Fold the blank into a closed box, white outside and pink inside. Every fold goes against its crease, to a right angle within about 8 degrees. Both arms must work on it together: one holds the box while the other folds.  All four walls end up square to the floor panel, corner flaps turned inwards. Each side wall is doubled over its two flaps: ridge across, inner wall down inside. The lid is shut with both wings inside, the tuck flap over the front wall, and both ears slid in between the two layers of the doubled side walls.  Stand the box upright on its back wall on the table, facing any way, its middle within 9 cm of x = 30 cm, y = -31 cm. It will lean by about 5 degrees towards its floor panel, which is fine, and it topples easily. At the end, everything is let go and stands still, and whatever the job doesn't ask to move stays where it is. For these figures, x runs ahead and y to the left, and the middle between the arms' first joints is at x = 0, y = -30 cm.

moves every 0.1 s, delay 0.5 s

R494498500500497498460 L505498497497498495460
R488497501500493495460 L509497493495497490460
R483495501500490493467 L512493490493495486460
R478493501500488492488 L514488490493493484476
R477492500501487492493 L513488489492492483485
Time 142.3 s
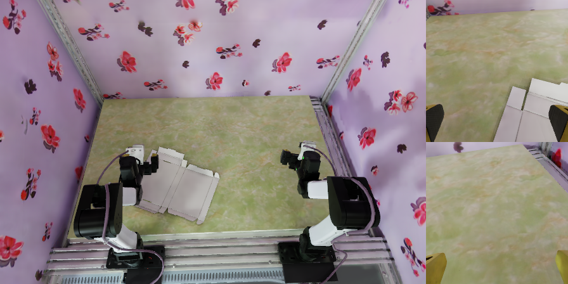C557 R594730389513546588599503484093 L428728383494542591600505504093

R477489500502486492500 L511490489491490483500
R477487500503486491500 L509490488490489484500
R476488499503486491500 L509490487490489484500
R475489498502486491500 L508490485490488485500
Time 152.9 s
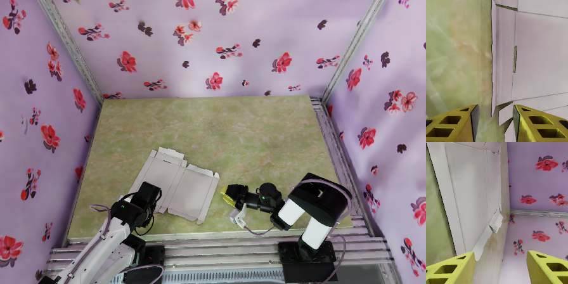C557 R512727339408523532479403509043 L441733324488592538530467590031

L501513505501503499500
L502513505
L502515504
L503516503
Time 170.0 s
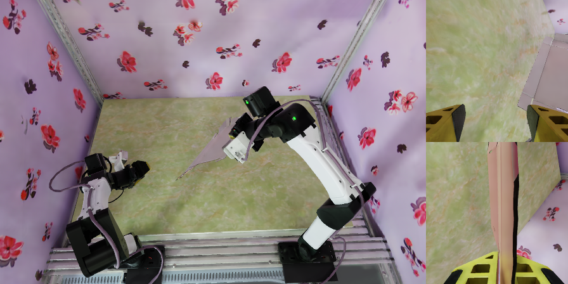C557 R518666362451581532433441545002 L440716357561557555560421515055

R500499501475542518499 L489502504513520520500
R500500500471548520499 L488505501514523523500
R500501500469552522499 L489507497514526523500
R500500500468553523499 L489508496514528523500
R500501500467554523499 L489507495514530522500
R500500500467554523499 L490507493514531521500
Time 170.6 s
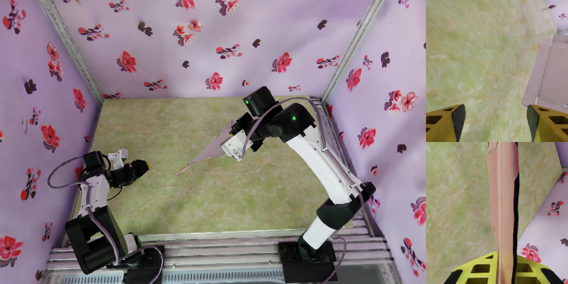C557 R518665362451581533447443562002 L438714359560559554568427504055

R500500500467554523499 L491507492514532520500
R500500501467555523499 L492507491513533519500
R500500501467555523499 L493507490513534518500
R500500501467555523499 L492507489512534517500
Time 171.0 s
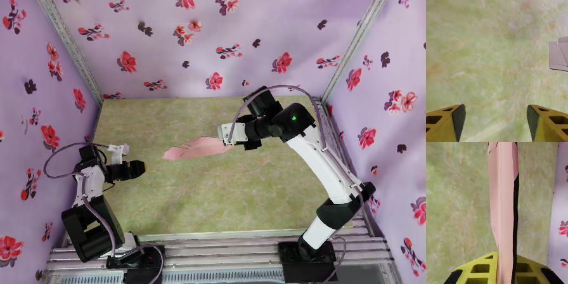C557 R518665361451581532495460592002 L433715360558565548581447475055

R500499501467555523499 L493506487512535515500
R500499501468555524499 L493506486512535513500
R500499502468555524499 L494505485511536511500
R500499502468555524499 L495505485511537510500
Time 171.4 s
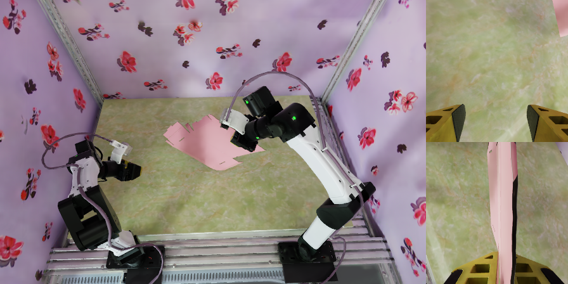C557 R517665361452582532547493588002 L429715361557571541577470444055

R500499502468554523499 L499504486507527506500
R500499502468554523499 L503504485502517502500
R500499502468554523499 L506504485498509499500
R500499502468555523499 L506504488496504498500
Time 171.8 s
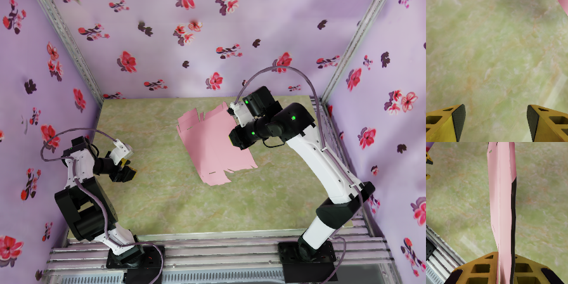C557 R517665361452582531581529550002 L425716360556576534558493419055

R500499502477540517499 L505504490495502497500
R500499502486526511499 L505504491495501497500
R501499502493514506499 L504503492495500497500
R501500502497508503499 L503503494496500498500
